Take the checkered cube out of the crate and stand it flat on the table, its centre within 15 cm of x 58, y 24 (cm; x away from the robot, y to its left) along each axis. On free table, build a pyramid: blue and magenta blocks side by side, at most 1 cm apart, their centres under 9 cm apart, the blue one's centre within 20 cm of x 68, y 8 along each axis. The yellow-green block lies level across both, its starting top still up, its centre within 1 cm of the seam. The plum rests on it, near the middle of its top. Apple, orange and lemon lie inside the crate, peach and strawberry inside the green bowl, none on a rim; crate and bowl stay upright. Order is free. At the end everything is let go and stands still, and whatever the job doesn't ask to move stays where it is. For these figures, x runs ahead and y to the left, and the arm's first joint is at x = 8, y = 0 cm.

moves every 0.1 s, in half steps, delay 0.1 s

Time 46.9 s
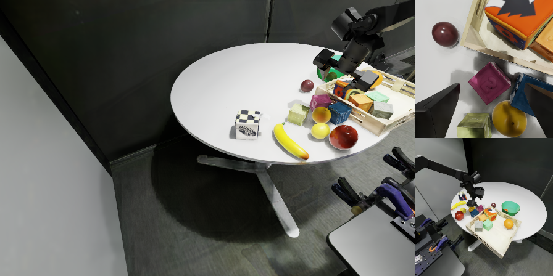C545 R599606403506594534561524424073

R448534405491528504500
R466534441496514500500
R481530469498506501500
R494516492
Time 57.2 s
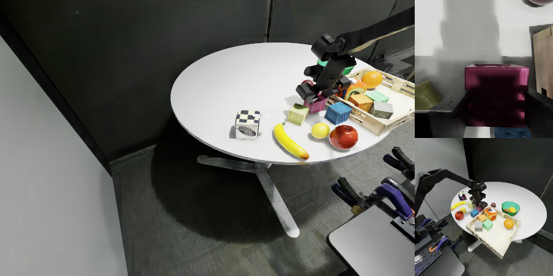C545 R593625412493597522595500530063

R500500500500500500511
hold
hold
hold
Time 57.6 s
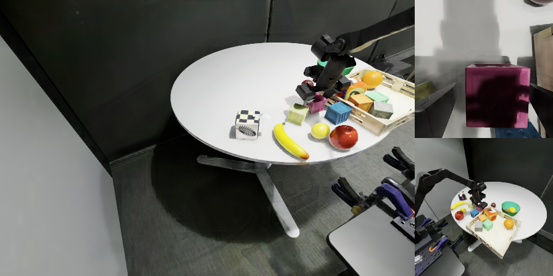C545 R593625412493597521595501530074

hold
R501484497
R502468495
R500438480
R497416464
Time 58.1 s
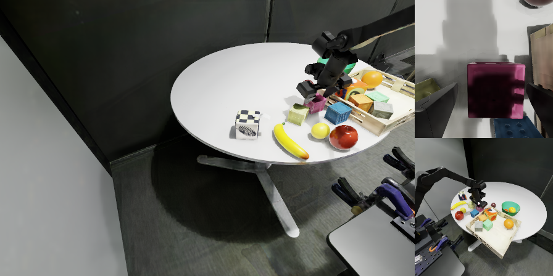C545 R593621411493597521595501530074

R489436422490500498500
R477468387480498496500
R472496372475496494500
R472506372473494493500
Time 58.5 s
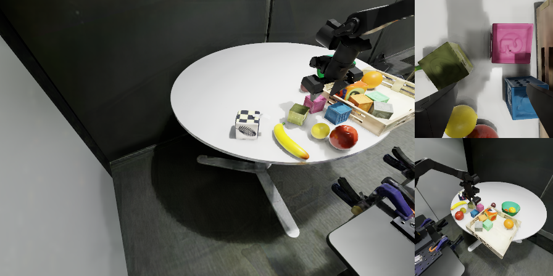C545 R589610391495599511595501532074

R478518394479496492500
R483528413483498492500
R490532450491500495500
R494528477
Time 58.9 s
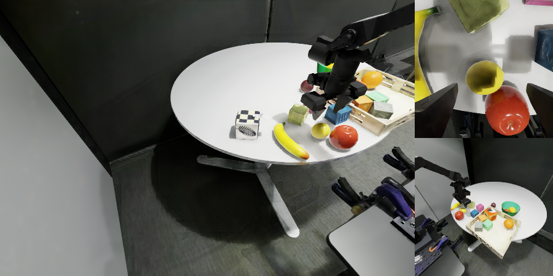C545 R585614374500600499594501533074

R499516494
R499506498
hold
hold
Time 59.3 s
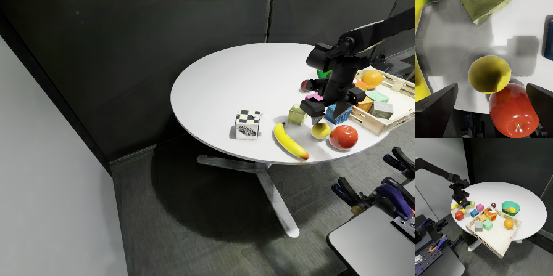C545 R585616373500600499594501533074

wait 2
R500516500
R498530501
R500544500
R501548502
R500542500
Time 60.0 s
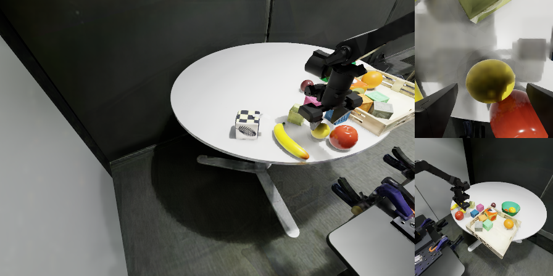C545 R585622373500600499594501533074

R500530500
R500514500500500500460
R502506499500500500460
R499500498500500500460
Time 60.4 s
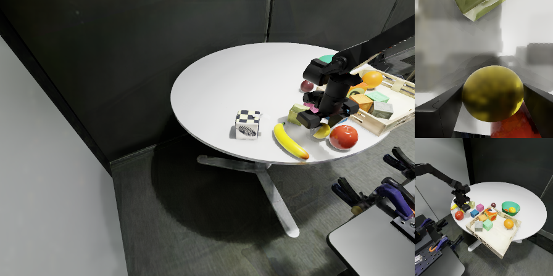C545 R585627373500600499594501533057

R500500500500500500460
R500500500500500500460
R500500500500500500460
R500482500
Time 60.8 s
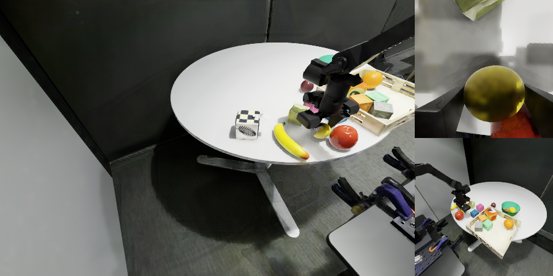C545 R585627373500600499594501533056

R502462499
R523434522503502503490
R547418540505506502490
R572416562506518504490
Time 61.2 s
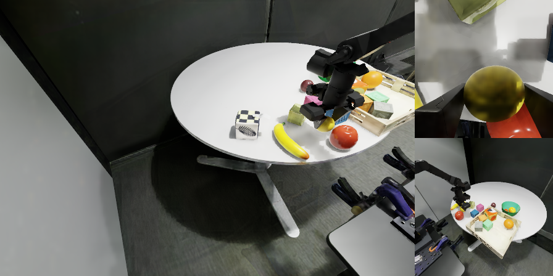C545 R590616377499600500595501531056

R582422568505528506490
R585432571506540508490
R582438568507548510490
R580444569505552511490
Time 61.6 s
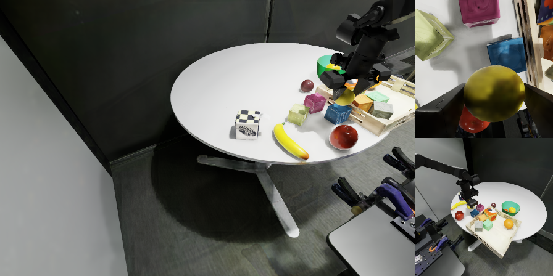C545 R606602391495600506600505506056

R583446567506552513490
R584448569506552513490
R585452571506552513490
R587466575508552512490
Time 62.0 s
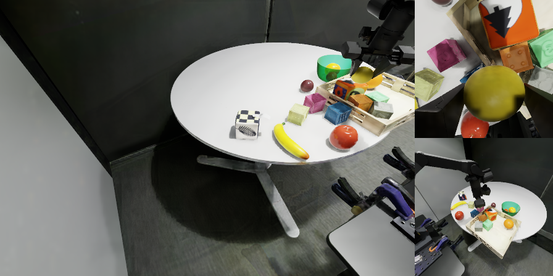C545 R623592405490599512594513470056

R589478576508552512490
R585510576506550513490
R583536572506550513490
R566576558501546513490
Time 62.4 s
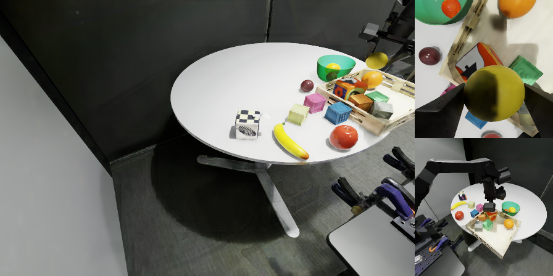C545 R640594420489597521577522440056

R549602546497542512490
R528608527493528510490
R514602516492516506490
R504576509493508503490
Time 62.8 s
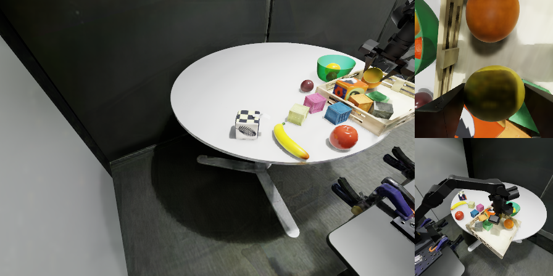C545 R647614426487597520560523424056

R503560503494504501490
R501542502
R501534502498500501490
R501526502
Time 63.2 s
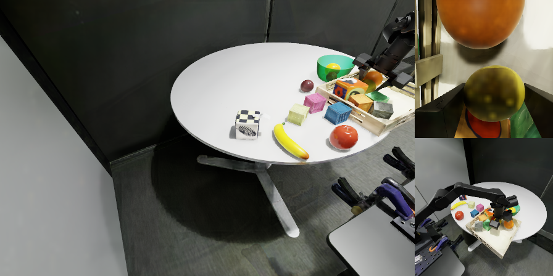C545 R647623426487598517559522422056

R500518500498500501490
R500510500498500501514
R498502501500500500512
R502502499500500500511
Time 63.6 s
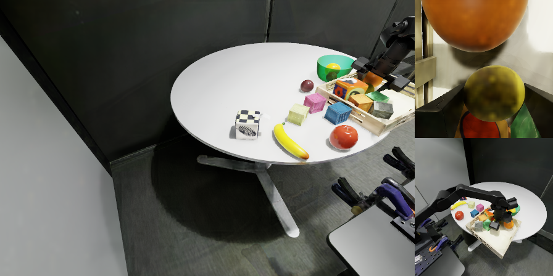C545 R647626426487598516558521422069

hold
hold
hold
hold
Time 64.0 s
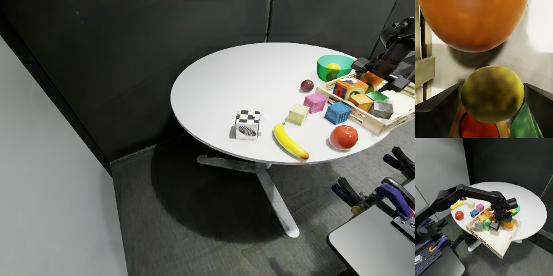C545 R647626426487598516559521422066

R501482497
R503464497
R497422488502500499500
R494390481504502498500
R461398454495510498500
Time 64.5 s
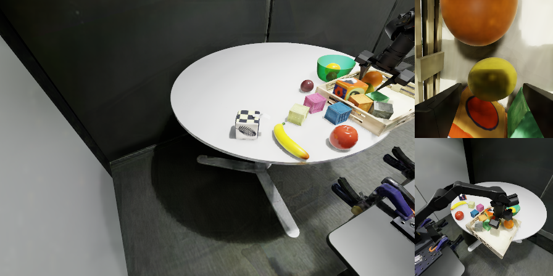C545 R647613424487598517559521422066

R431418435488514497500
R404470420483518497500
R392506417482520495500
R390532418483522492506
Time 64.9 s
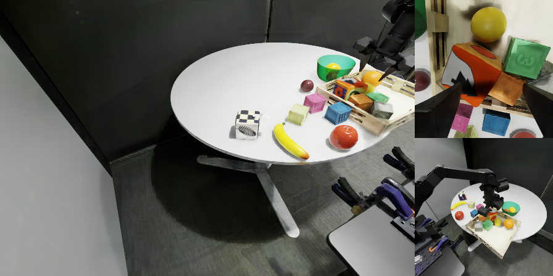C545 R630603410491599508550512414066

R392540422484522490506
R408548432488516492505
R422548445493512494500
R455542468497506497500
